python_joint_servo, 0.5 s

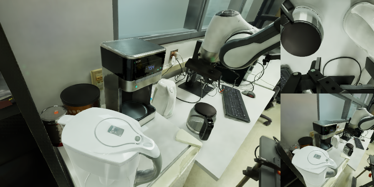R joints -12 12 -4 -125 -22 146 92, 570 -194 304, 13 -26 -96, 99 3 13, 75. Camera 432 517 653, 46 -69 -55, -80 -59 7
arm.servo_j([-0.217, 0.202, -0.061, -2.184, -0.382, 2.540, 1.614])
arm.gripper.move(0.075)

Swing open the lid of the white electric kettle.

arm.servo_j([-0.286, 0.490, -0.013, -1.702, -0.110, 2.276, 1.595])
arm.gripper.move(0.076)
